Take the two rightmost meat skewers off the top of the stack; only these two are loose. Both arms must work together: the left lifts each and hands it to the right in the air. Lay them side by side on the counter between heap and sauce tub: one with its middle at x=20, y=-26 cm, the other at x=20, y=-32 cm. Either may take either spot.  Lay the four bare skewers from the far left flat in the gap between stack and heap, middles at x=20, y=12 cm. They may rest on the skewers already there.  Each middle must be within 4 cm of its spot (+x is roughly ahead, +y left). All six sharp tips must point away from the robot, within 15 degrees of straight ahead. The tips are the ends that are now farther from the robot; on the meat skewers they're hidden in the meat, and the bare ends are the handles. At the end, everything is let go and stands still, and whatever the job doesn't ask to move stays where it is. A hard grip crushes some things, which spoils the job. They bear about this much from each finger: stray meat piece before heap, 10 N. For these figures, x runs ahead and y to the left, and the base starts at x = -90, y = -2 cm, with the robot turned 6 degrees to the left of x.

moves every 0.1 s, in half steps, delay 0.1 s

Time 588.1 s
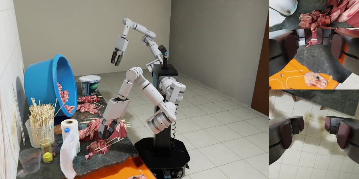C520 R447650860466594493446487583073e545583908 L452697570460592500560526575025e549656561 E500530

hold
hold
hold
R500500500500500500506
hold
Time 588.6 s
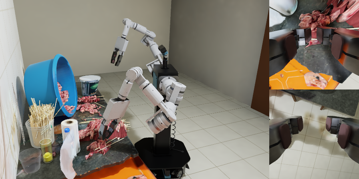C520 R447650860466594493446487583072e545583908 L452697570460592500560526575023e549656561 E500530

hold
hold
hold
hold
hold
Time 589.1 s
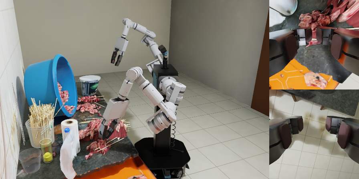C520 R447650860466594493446487583068e545583908 L452697570460592500560526575025e549656561 E500530

hold
hold
hold
hold
R500500500500500500505
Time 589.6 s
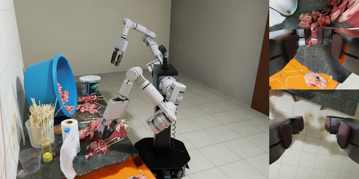C520 R447650860466594493446487583073e545583908 L452697570460592500560526575025e549656561 E500530

hold
hold
hold
R500500500500500500505
hold
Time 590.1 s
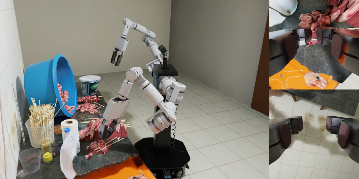C520 R447650860466594493446487583072e545583908 L452697570460592500560526575023e549656561 E500530

hold
hold
hold
hold
hold
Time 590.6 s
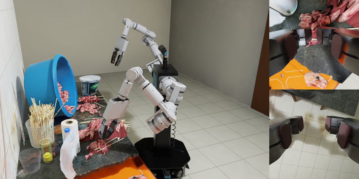C520 R447650860466594493446487583068e545583908 L452697570460592500560526575025e549656561 E500530

R500500500500500500505
hold
hold
hold
R500500500500500500505
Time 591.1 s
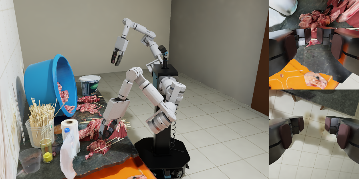C520 R447650860466594493446487583073e545583908 L452697570460592500560526575024e549656561 E500530

hold
hold
hold
hold
hold
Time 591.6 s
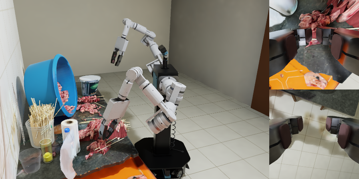C520 R447650860466594493446487583071e545583908 L452697570460592500560526575024e549656561 E500530

hold
R500500500500500500505 L502494502500494500500e498496502
L506480506504482500500e488488503
L509464509506470498500e480478507
L509454511506464498500e473468510
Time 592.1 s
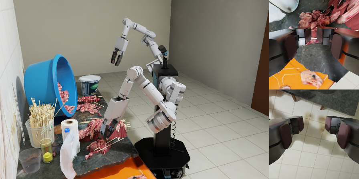C520 R447650860466594493446487583067e545583908 L454694571461592497549523584025e547654562 E500530

R500500500500500500506 L509456509506466500500e477470509
L506468504504478502500e488482505
L502486502500492500500e494492504
hold
hold
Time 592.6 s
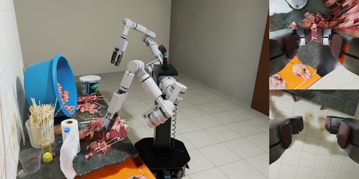C520 R447650860466594493446487583073e545583908 L455687573462592493534521592023e544649563 E500530

hold
hold
hold
hold
hold
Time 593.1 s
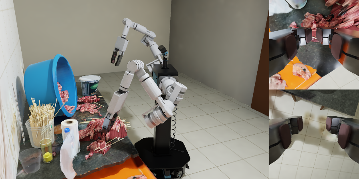C520 R447650860466594493446487583070e545583908 L455687573462592493534521592025e543649563 E500530

hold
R500500500500500500505
hold
hold
hold
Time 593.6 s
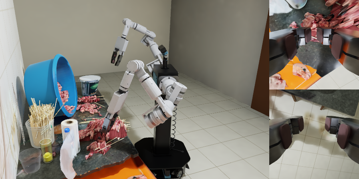C520 R447650860466594493446487583068e545583908 L455687573462592493534521592024e543649563 E500530

R500500500500500500505
hold
hold
hold
L500502500e502502500
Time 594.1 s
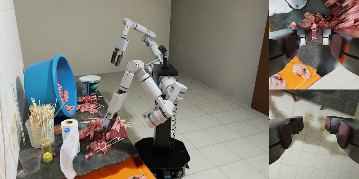C520 R447650860466594493446487583073e545583908 L455687573462592493534521592023e543649563 E500530

L502506502504492498500e500500500
L504512506508482497500e496498502
L505518508510476493500e492496503
L507522509513470491500e488494505
L511526511515464489500e486494505
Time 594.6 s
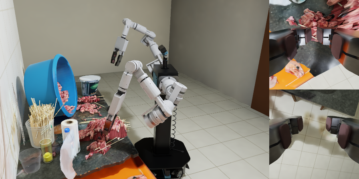C520 R447650860466594493446487583070e545583908 L456690574467594494517512598025e542648564 E500530

L513528513515460489500e486494507
R500500500500500500506 L513530513515456487500e484492507
L513530513515452485500e481490509
L515528513513450485500e479490509
L517526513511450485500e481492509
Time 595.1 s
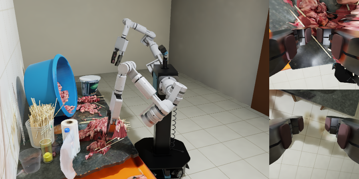C520 R447650860466594493446487583069e545583908 L460698577481598497474498596023e538646566 E500530

L517526513511450487500e483494509
L517524511509452487500e483494509
L515522509507456486500e483492509
L513518509505460488500e485492509
L514516507503466488500e488494507
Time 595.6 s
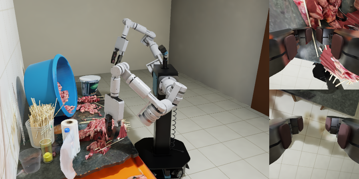C520 R447650860466594493446487583073e545583908 L464704580493600499434496575025e533644568 E500530

L512512507503472490500e488496507
L508508505500478494500e492498503
R500500500500500500505 L504504502500488498500e498498502
Le500500500
hold
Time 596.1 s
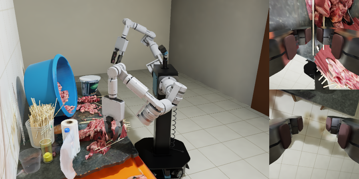C520 R447650860466594493446487583070e545583908 L466705581498600500423499564025e531643569 E500530

hold
R500500500500500500505
hold
hold
hold
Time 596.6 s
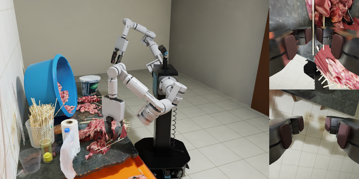C520 R447650860466594493446487583068e545583908 L466705581498600500423499563023e531643569 E500530

R500500500500500500505
hold
hold
hold
hold
